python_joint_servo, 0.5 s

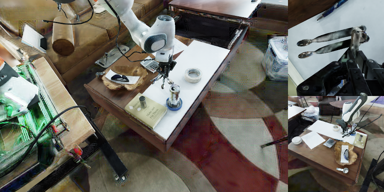R joints -15 76 3 -76 -6 152 94, 648 -145 97, 0 0 -100, 97 -25 0, 13. Camera 190 -613 746, 31 53 -79, 77 -63 -12
arm.servo_j([-0.258, 1.325, 0.048, -1.320, -0.105, 2.657, 1.647])
arm.gripper.move(0.013)

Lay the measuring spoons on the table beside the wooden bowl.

arm.servo_j([-0.258, 1.330, 0.048, -1.312, -0.105, 2.649, 1.646])
arm.gripper.move(0.000)
